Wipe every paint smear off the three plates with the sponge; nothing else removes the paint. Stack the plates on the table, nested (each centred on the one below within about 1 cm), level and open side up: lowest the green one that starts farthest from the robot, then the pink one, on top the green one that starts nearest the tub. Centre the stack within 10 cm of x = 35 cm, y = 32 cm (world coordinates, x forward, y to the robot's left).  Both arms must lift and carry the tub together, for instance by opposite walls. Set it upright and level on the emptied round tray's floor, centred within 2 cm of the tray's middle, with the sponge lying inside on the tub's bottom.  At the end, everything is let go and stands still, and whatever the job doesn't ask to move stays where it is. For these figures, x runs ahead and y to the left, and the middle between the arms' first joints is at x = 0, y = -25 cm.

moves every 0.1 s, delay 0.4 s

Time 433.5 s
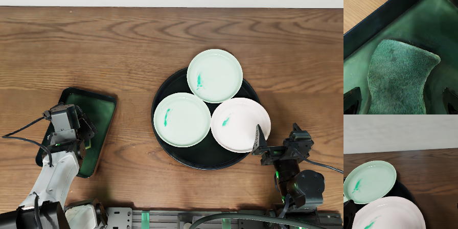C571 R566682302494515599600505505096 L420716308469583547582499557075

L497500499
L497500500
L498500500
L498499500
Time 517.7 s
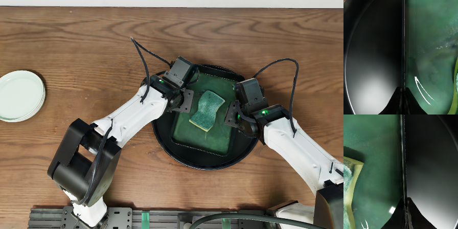C571 R547709317497593536595514473003 L504708329521594528595487473003

R497520501497497498498 L497520498501498503497
R497515501497497499498 L498514498
R497510501498498499498 L498509498
R497506501498498499498 L498506499501499502497
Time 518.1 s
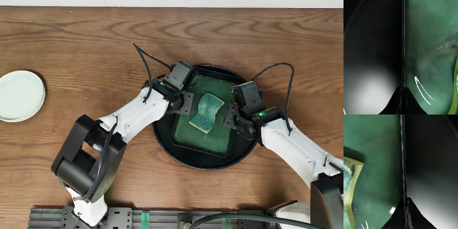C571 R547713317498593537595513473003 L504713329521594528595486474003

R497505501498498499498 L498505499501499502497
R497505501498498499498 L498505499501499502497
R497505501498498499498 L498505499501499502497
R496504502 L497503499501499503497
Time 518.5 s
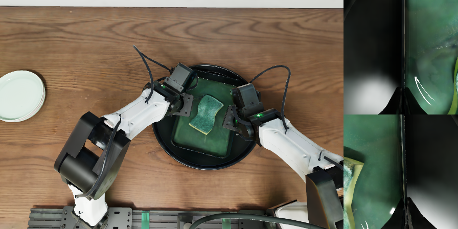C571 R547716317498593536595513473003 L504716329521594527596486474003

R497502502 L498501500502499503497
R497500503 L499498502503500502497
R497499503 L499498502
R498498503 L499498502
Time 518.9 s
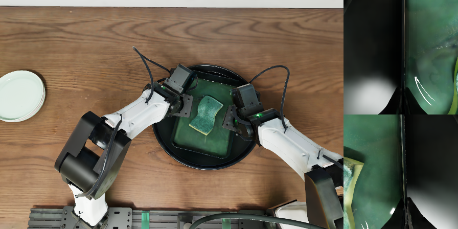C571 R547717317498594535596512474003 L504717328521594526596485475003

R498498502 L499498501
R498498501 L500498501
R499498501 L500498500
R499498501 L500498500
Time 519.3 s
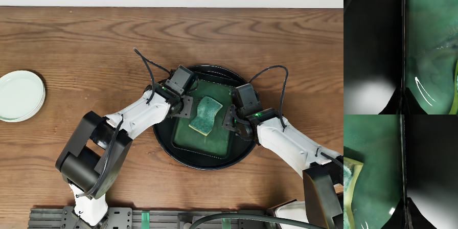C571 R547718317498594535596512474003 L504718328520594527596487476003

L500498500
L500498500
L500498500
R499499500500499501540 L500497500500501500540
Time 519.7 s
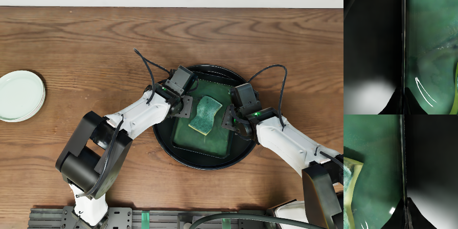C571 R547718317498594535596511474003 L503718328519594528596488476003

R499499500500500501540 L500497500500501500540
R502503496499500500526 L500496501499500499526
R507510488496500498500 L497496503499498498500
R506502494496500498500 L501488508499497497500
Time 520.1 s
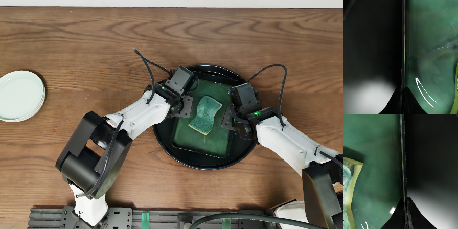C571 R546717318498594535596512474011 L504718328518594529596488476011

R504494500496500498500 L505480513499497497500
R503482503 L506467515500497497500
R500470509 L508457517502497495500
R504457503 L500447510501497495500
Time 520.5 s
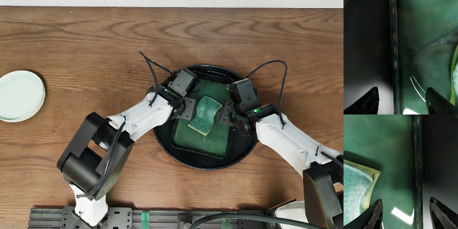C571 R545715320496593537596514475044 L504718327517594528596491473044

R507445500 L494434507502497495500
R524447489504500501500 L476437498504498493500
R541458478505499500500 L458448489505498492500
R552474468 L444466479501497494500
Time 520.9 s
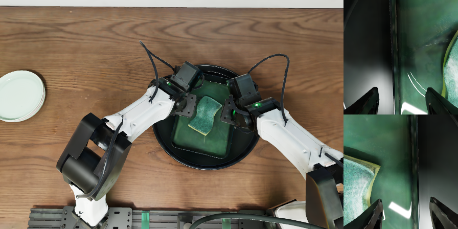C571 R545710319498595532596511474044 L504712327515596525596492473044

R551488462499497498500 L442482472498498497500
R540500465496496498500 L457491476497500496500
R531503472496495499500 L467493480497501496500
R516506482497495499500 L483495488497501495500
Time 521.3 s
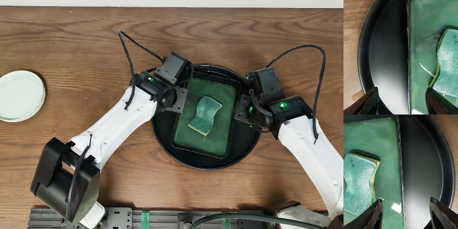C571 R553692315497593537595514473044 L495694325516594531596492474044

R507509488497495499500 L494498493497501495500
R502511491496496500500 L500500496496500495500
R503511491496498500500 L500501497496499495500
R504510492496499499500 L500500497496498495500
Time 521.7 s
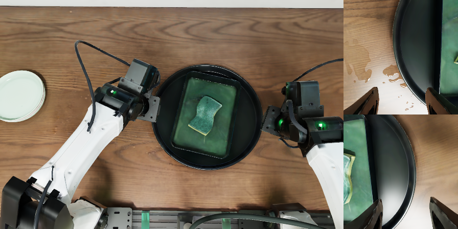C571 R566687306499592538595513472044 L479690318515594532596493475044

R504510492496499499500 L500500498496498495500
R503507494497499499500 L501500498497498496500
R502505496 L501499500499498497500
R501503498
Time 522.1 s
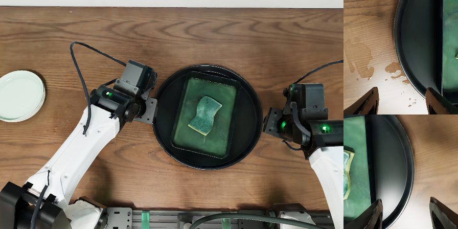C571 R567688305497592538596513475044 L478690317516594531596492473044

hold
hold
hold
hold
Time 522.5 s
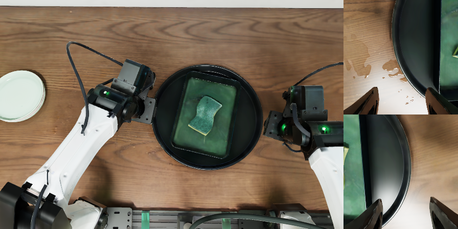C571 R567690303498593536596512475044 L478690316519594529596489473044

hold
hold
hold
hold
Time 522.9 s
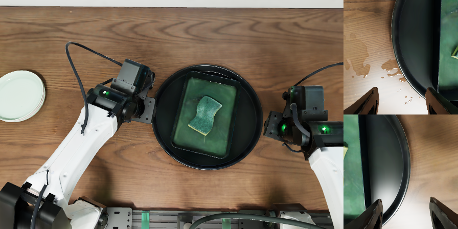C571 R568690303498593536596512476044 L478690316519594528596488475044

hold
hold
hold
hold
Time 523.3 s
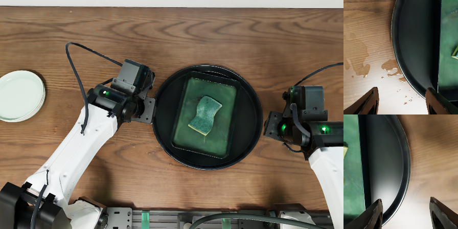C571 R568690303498593535596512476044 L478690316519594528596488475044

hold
hold
hold
hold
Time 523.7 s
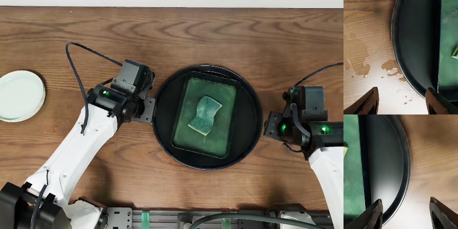C571 R568690303498593535596512476044 L478690316519594528596488475044

done
